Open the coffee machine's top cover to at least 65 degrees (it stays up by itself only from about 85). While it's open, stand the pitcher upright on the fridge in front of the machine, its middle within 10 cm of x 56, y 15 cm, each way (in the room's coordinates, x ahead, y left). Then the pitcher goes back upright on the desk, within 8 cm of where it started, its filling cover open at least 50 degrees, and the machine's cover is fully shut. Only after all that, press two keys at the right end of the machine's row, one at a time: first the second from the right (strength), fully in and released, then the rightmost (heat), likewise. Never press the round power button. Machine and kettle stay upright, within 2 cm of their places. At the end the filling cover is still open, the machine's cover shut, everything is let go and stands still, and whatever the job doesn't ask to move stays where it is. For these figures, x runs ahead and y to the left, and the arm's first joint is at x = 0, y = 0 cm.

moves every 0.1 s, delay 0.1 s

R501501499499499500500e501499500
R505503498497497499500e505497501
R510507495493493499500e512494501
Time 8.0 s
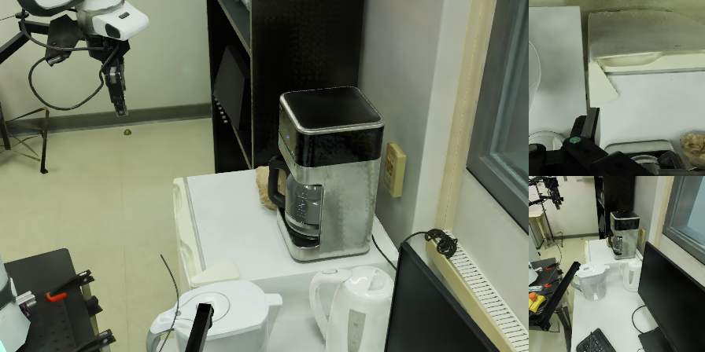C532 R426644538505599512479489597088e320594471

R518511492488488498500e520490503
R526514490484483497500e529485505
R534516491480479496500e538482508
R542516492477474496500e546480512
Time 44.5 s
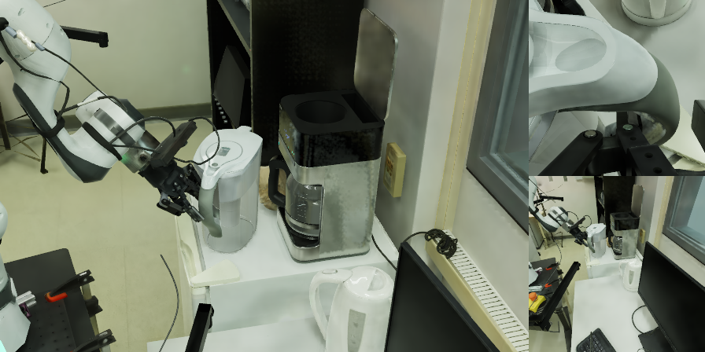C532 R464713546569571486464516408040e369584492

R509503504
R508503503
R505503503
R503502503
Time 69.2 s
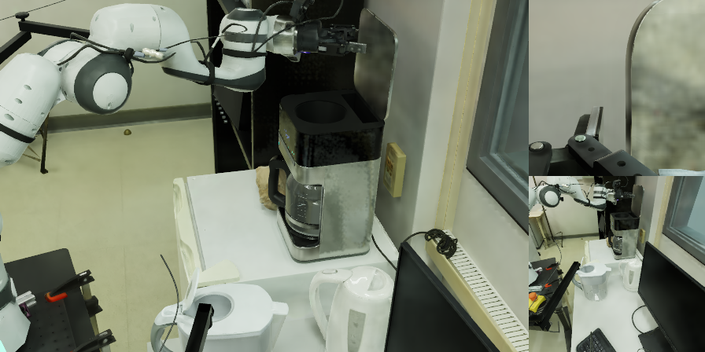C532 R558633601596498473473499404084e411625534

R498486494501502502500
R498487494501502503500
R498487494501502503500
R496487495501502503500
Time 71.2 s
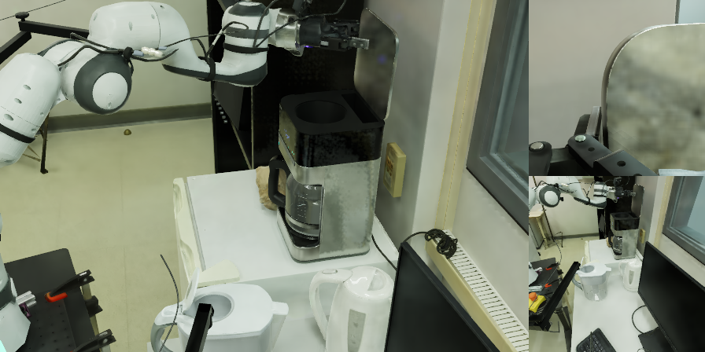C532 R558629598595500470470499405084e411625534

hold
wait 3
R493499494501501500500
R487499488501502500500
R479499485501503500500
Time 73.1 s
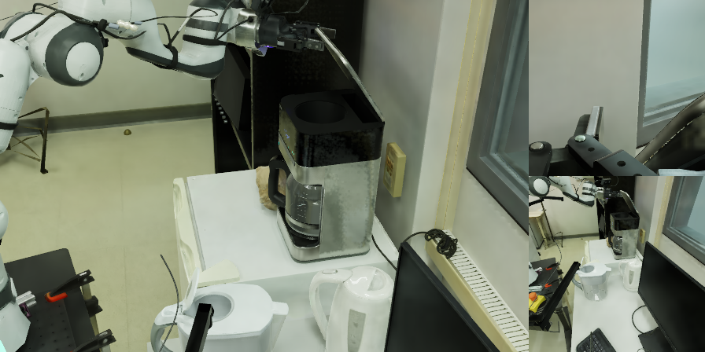C532 R534633601594502465465497406084e397611533

R466531491504497505500
R474524490504497504500
R476526491504497504500
R477529492505497505500
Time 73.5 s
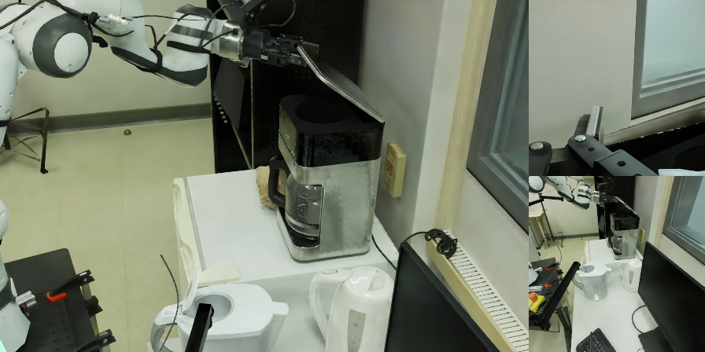C532 R524643600594507467467497406084e393605530

R483524494505498504500
R485527496505497505500
R486529497505497505500
R487530497505496505500
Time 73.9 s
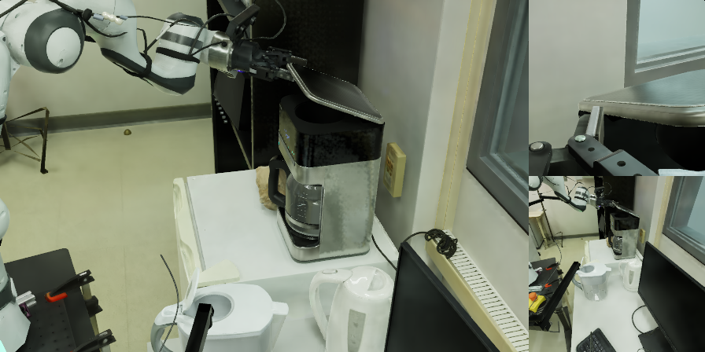C532 R518652598594512468468497405084e390603528

R489530498505496504500
R490526499505496503500
R491522499504497502500
R489515499504497501500
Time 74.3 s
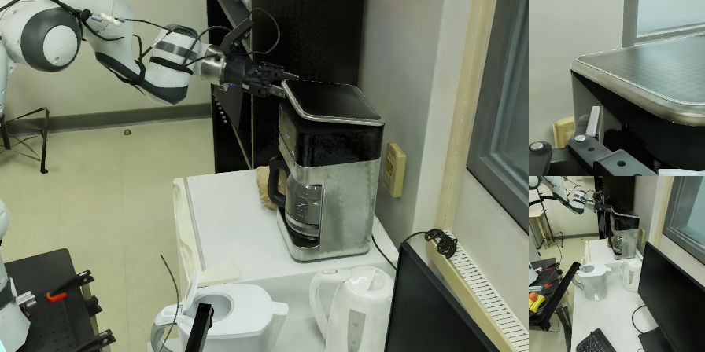C532 R514661597594516469469497405084e389601527

R487511500504497500500
R477506497504497500500
R467506494504496501500
R459504490504496501500
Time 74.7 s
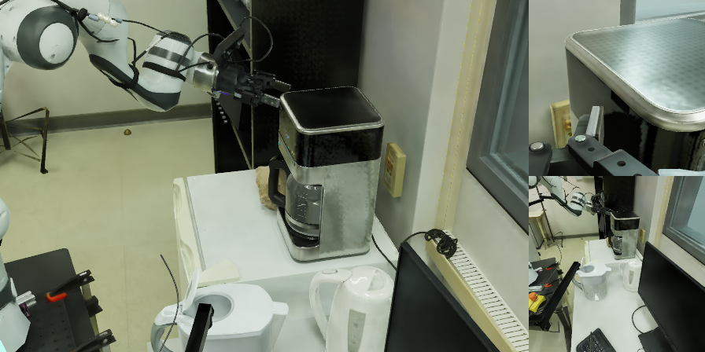C532 R509665596594518471471497404084e387600526

R455502487504497501500
R465499488504498501500
R466501483504498501500
R467503480504498501500
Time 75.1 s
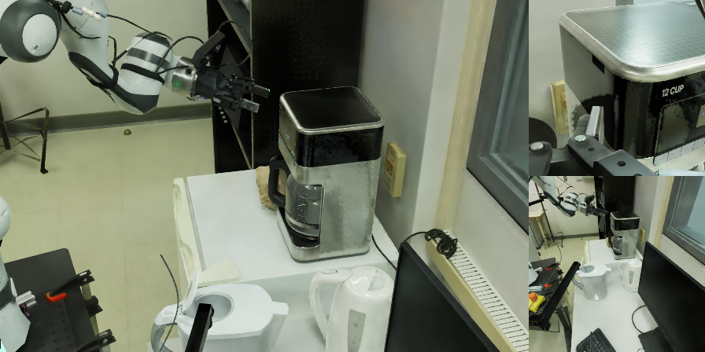C532 R497667594595520474474497403084e382595521

R479509469504498502500
R490513462504497503500
R500513462504497504500
R509514461505495504500
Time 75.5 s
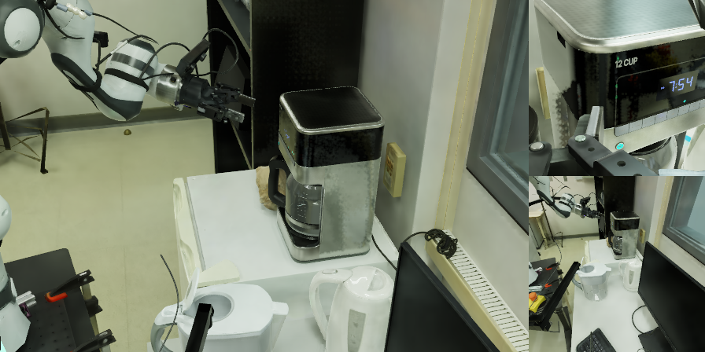C532 R489671585594522475475497403084e377591515

R515514461505494504500
R518515460505494504500
R514510472504495503500
R514510472504495503500
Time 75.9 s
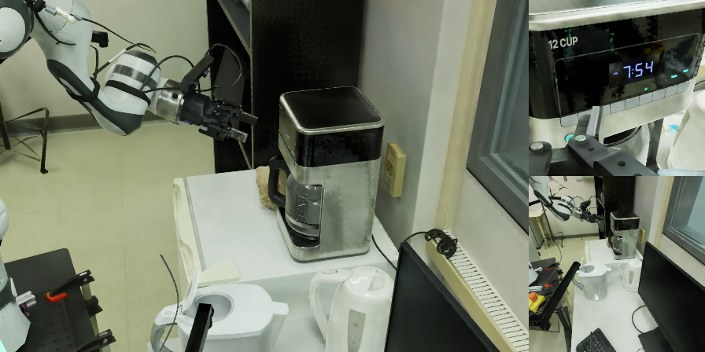C532 R492676572594526477477496403084e375588508

R514511473505494503500
R516513468505493503500
R514510474505495503500
R515510472504495503500
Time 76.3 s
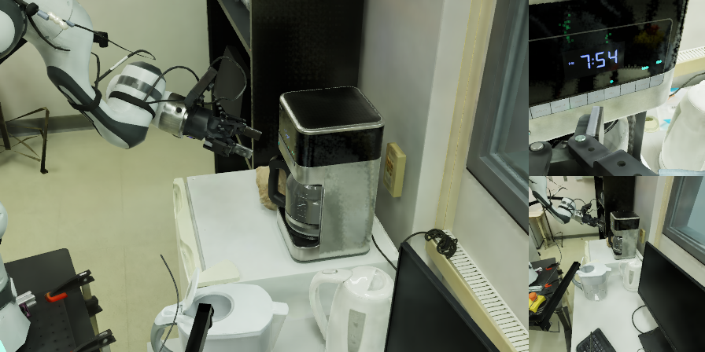C532 R494681562593530480480497402084e375587504

R515510475504495503500
R516511475504495503500
R516510478504496503500
R517508485504496502500
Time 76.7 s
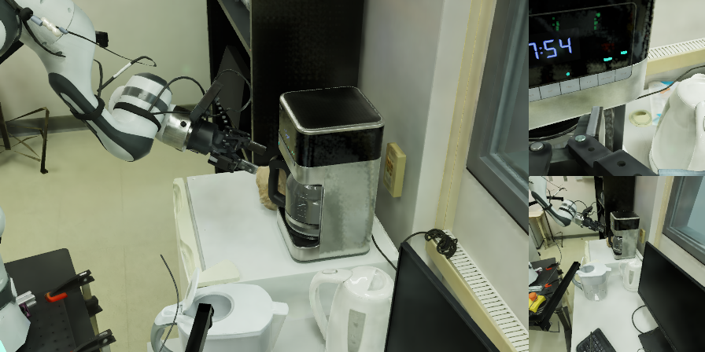C532 R497685552593533482483496402084e375586501

R518506493504497501500
R519506498504497500500
R519506501504497500500
R520508502503497501500
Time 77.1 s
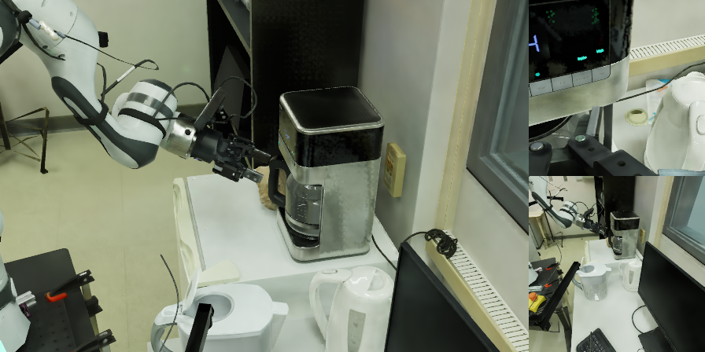C532 R499687549593533483483497401084e376586500

R520509502503498501500
R522508503503498501500
R523507504503498500500
R523506505503497500500
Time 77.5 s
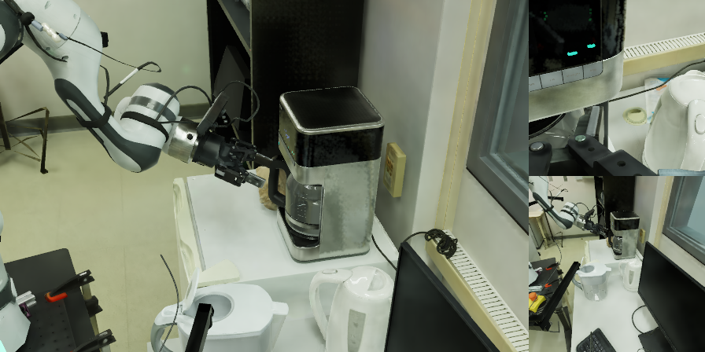C532 R500688547593534483483497401084e377587500

R521505506503497501500
R519504507503497501500
R518502507503498501500
R517501508503498500500
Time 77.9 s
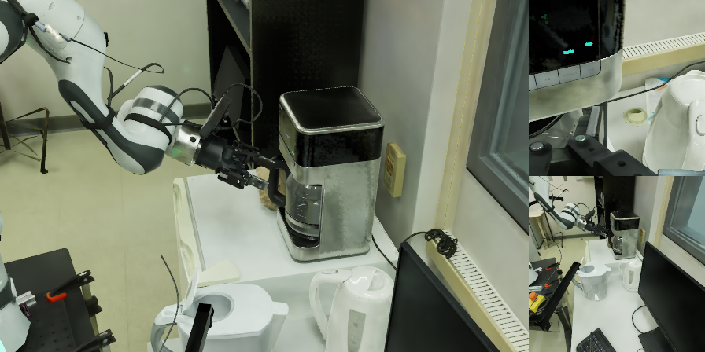C532 R502689547593534484484497401084e378587501

R517501508503498500500
R515502506503498500500
R511502504
R506502502
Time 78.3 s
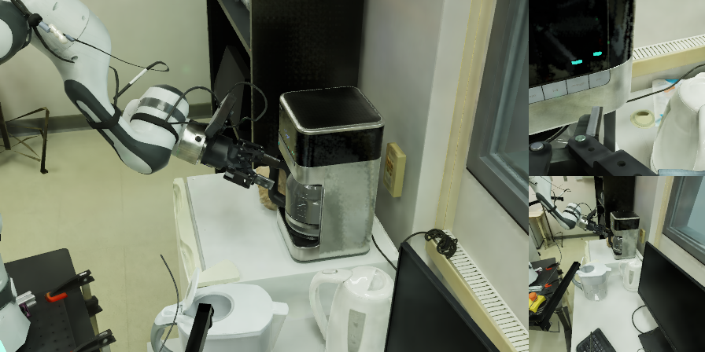C532 R505689548593534486485499401084e380588502

R501500502
R498499501
R497498501
R497498500
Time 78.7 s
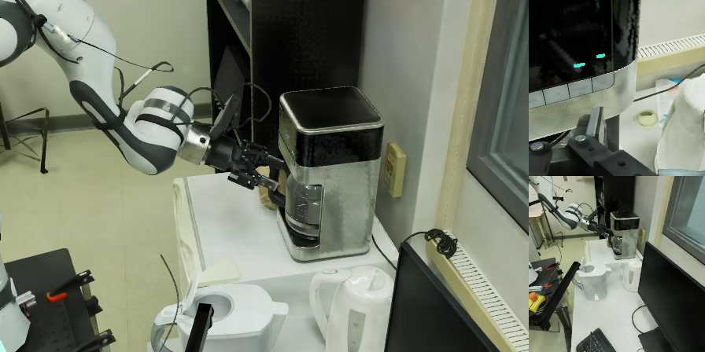C532 R507690549593534487486500401084e381588503

R497498500
R497498500
R497498500
R497498500
R497498500
R497498500
R497498499
R498499499
R498500498
R498500498
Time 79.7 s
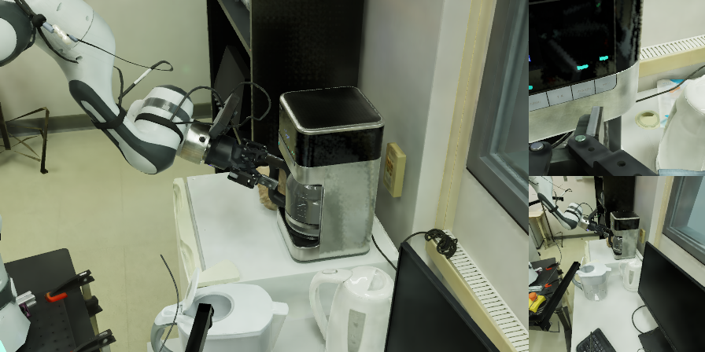C532 R506690549593534487486500401084e381588503

R498500499
hold
hold
hold
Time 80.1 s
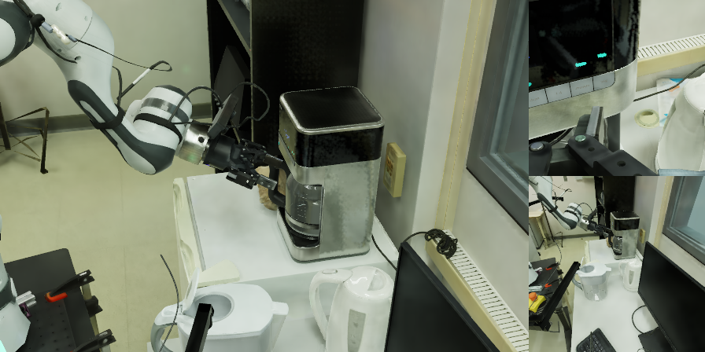C532 R506690549593534487486500401084e381588502

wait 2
R506500501
R510500503
R513500504
R515500506
R516501506
R517503505
R518505505
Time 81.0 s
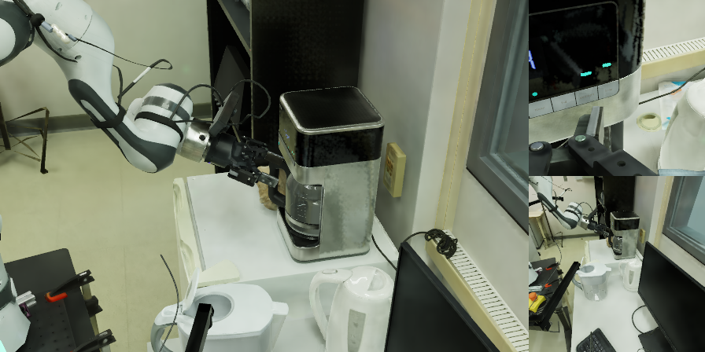C532 R507688550593534487486501401084e381588503

R520506505
R518506504
R516506504
R513507503
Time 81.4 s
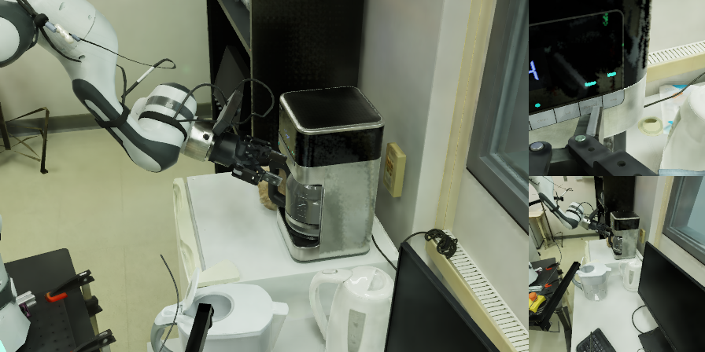C532 R509688550594533487486501401084e382589504

R511506503
R511506503
R511506503
R510506503
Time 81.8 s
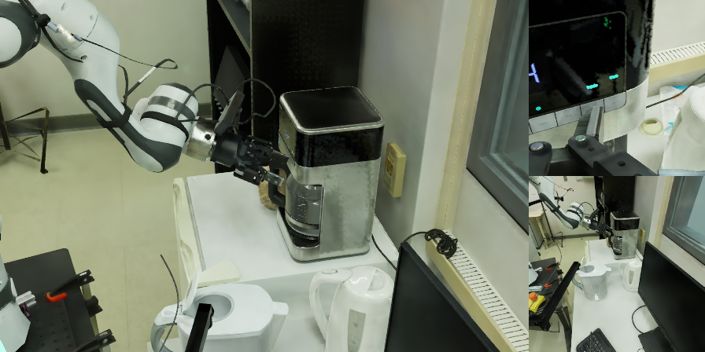C532 R510688550594533487486501401084e383589504

R507505502
R504503500
R504501500
R504500500
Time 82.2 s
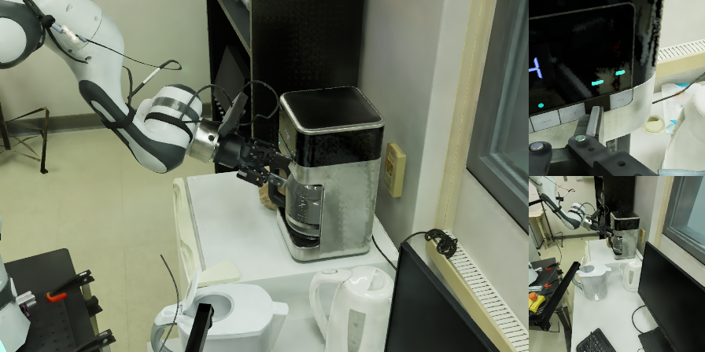C532 R511690551593534487486501401084e384590505

R504499500
R504499500
R504499500
R504499500
R504499500
R504499500
R504499500
R504499500
R497499498
R492499497
R487499496
R486499495
R487499492
R488499489
R489498487
R490498484
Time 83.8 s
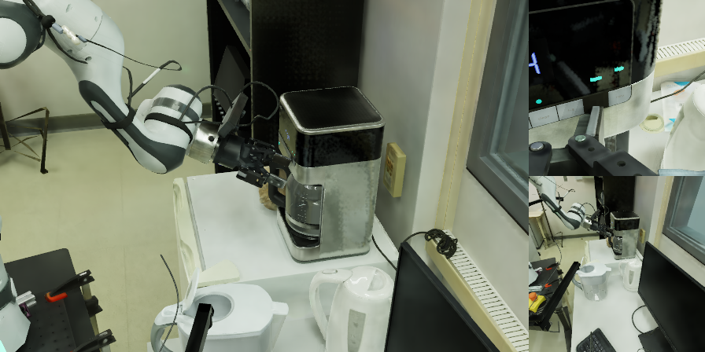C532 R511690551593534487486500401084e384590505

R491497483
R490496485
R489495489
R488495492
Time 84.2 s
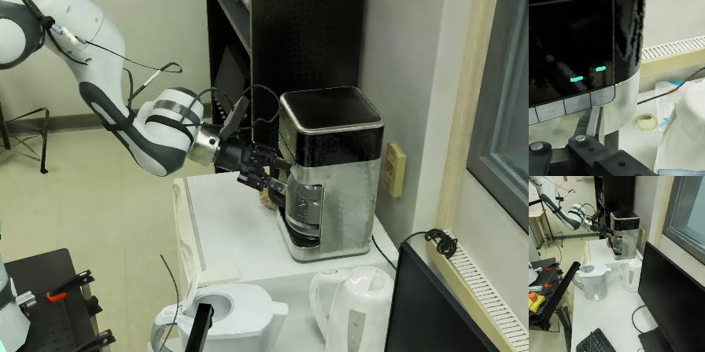C532 R512691548593535486485499401084e384590505

R488494493
R488494494
R488494494
R488495494
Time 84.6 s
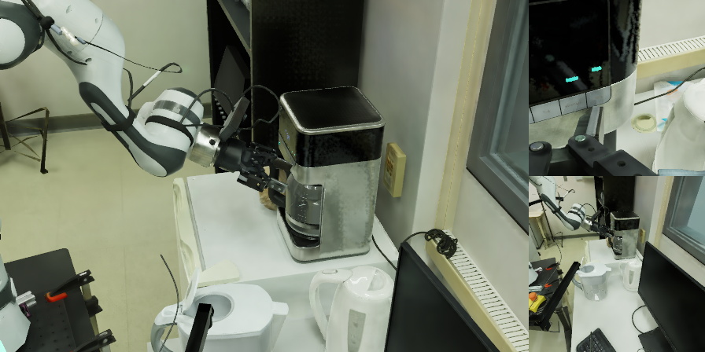C532 R511691547593535486486499401084e384589504

R490496495
R493497497
R497499499
hold
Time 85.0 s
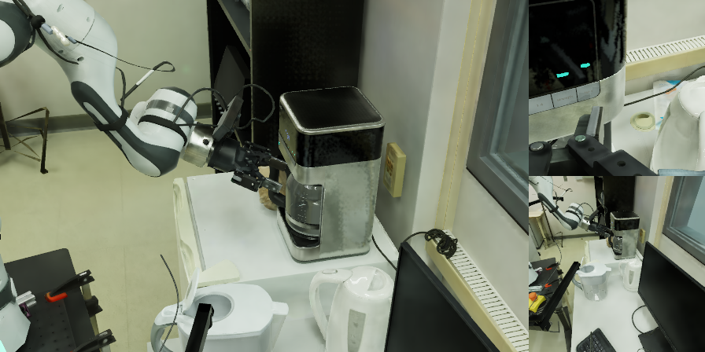C532 R508690546593535487486500401084e381588502

R502501501
R503501502
R503501502
R503501502
R503501502
R503501502
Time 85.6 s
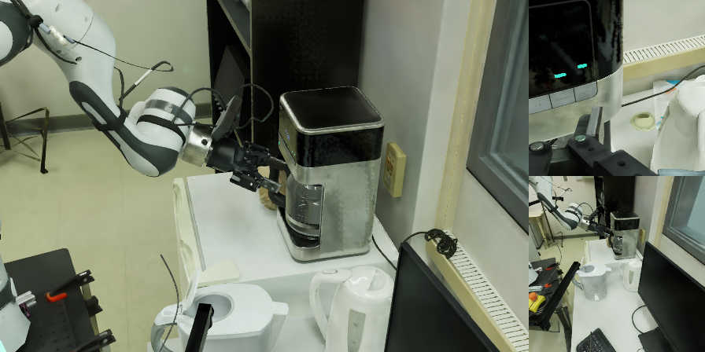C532 R508689545593534487486500401084e381588502

R503502502
R502502503
R502501503
R502500503
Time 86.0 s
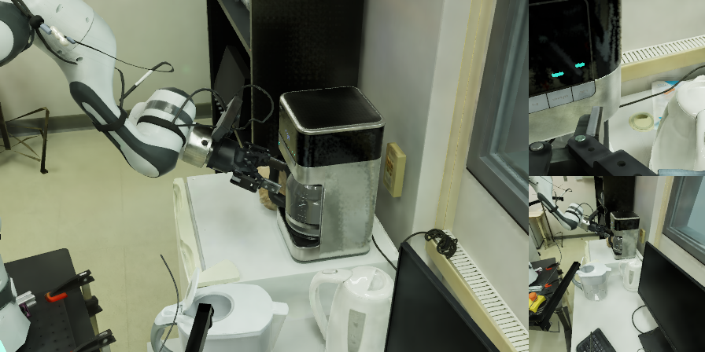C532 R508690545593534487486500401084e381588502

R502499503
R501499502
hold
hold
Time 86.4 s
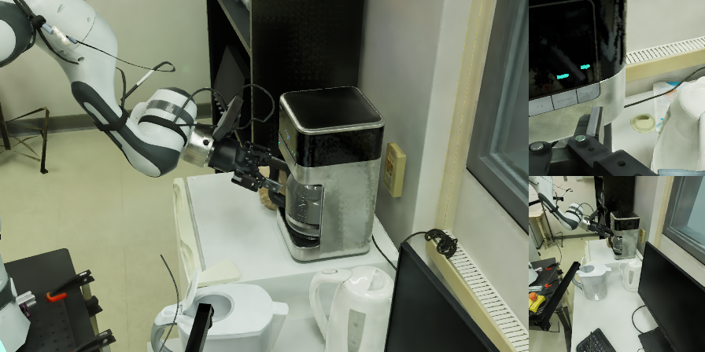C532 R509690546593534487486500401084e382588502

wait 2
R503500500
R506500500
R509500501
R508501500
R509502500
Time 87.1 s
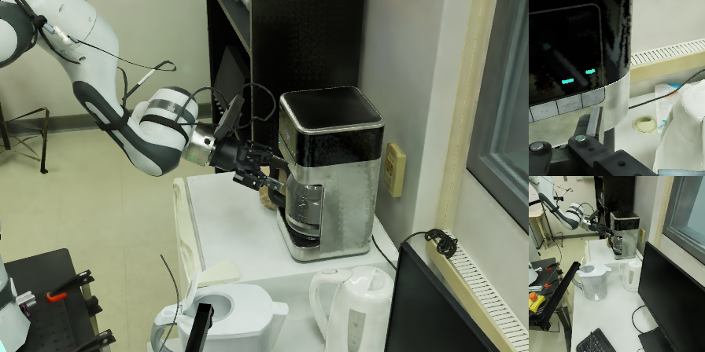C532 R510689547593533487486500401084e382589503

R510502499
R511502499
R510502498
R507502498
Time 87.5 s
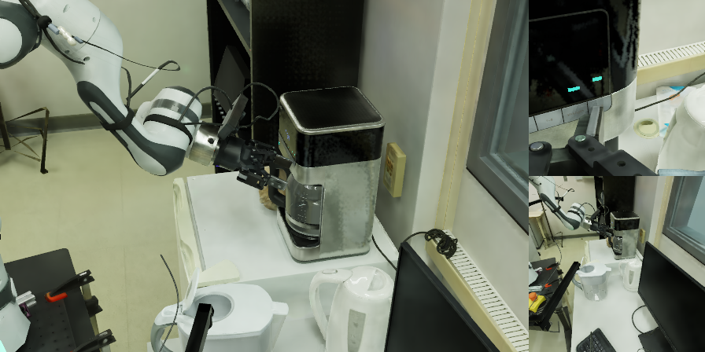C532 R512689547593533487486500401084e383589504

R505502497
R505502497
R505502497
R505502497
R505502497
R505501498
R505501498
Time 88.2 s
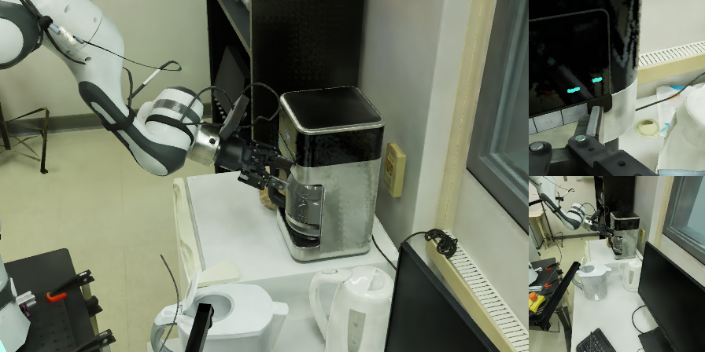C532 R512690547593533487486500401084e384589504

R505501498
R505500498
R505500498
R505500498
R505500498
R496500496
R487500494
R475493494
R464486493
R451472495
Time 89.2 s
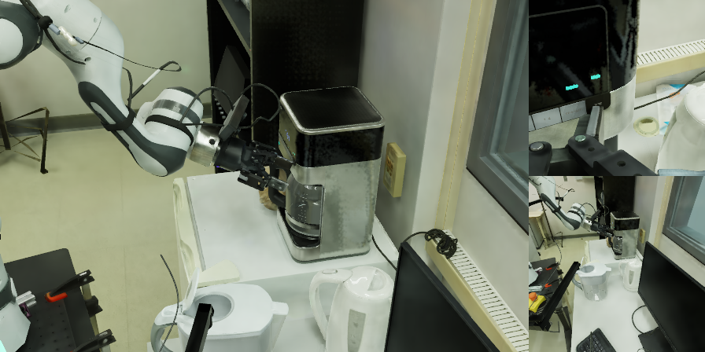C532 R511690547593534487486501401084e382588502

R442460497
R449465496
R460474493
R472487489497501500500
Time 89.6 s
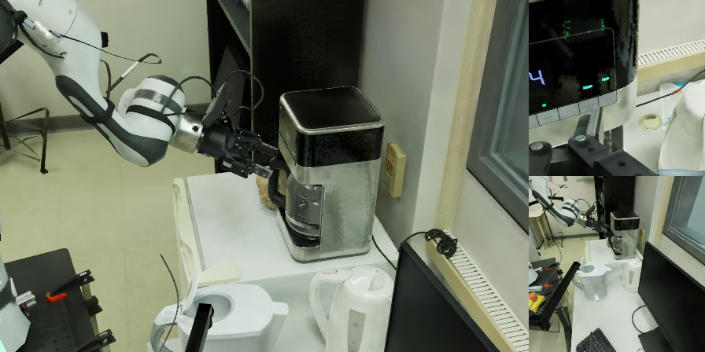C532 R502682549593534489487503401084e375586498

R480496488496501501500
R484499490496501501500
R485499491497502501500
R487498493
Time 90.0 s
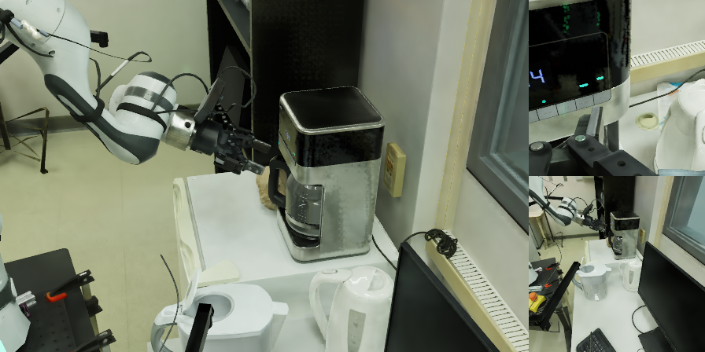C532 R499680548593535488487501401084e372585495

R490496497
R494496499
R498498500
hold
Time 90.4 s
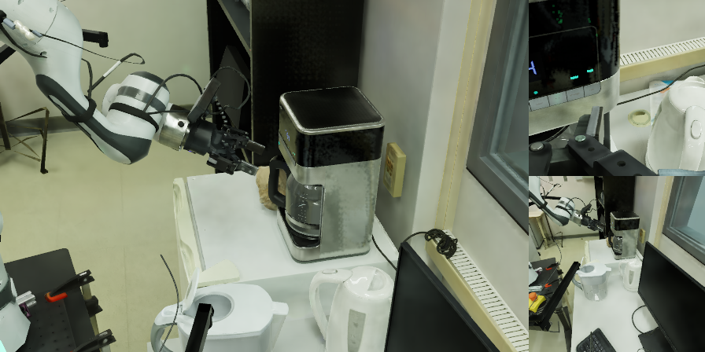C532 R496680546593535487486500401084e370584493

R502501501
R502502501
R502502501
R502502501
R502502501
R502502501
R502502501
R502502501
R502501501
R502500501
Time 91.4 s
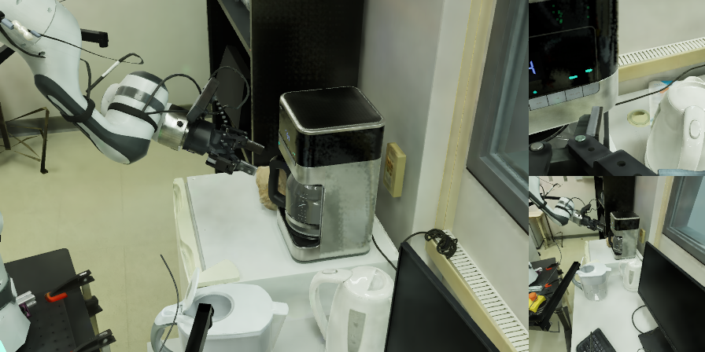C532 R496680546593535487486500401084e369584493

R502500501
R502499501
R502499501
R502499501
R502500501
hold
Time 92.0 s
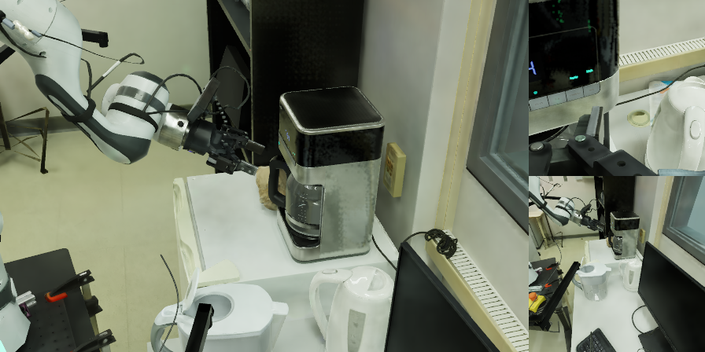C532 R496680546593535487486500401084e369584493

hold
hold
hold
hold
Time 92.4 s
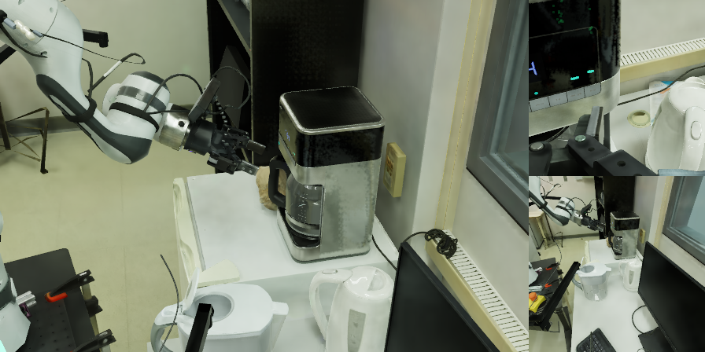C532 R497680547593535487486500401084e370584493

hold
hold
hold
hold
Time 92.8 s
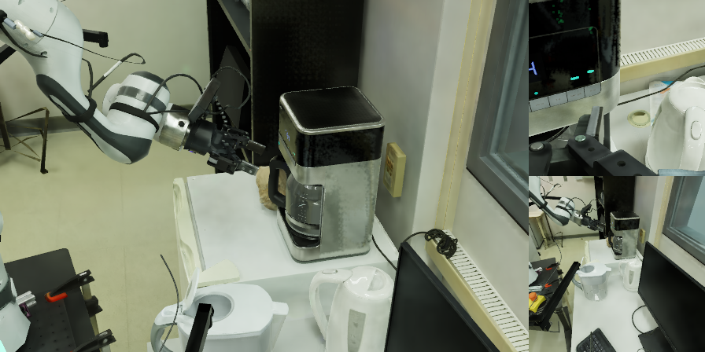C532 R497680547593535487486500401084e370584493

done
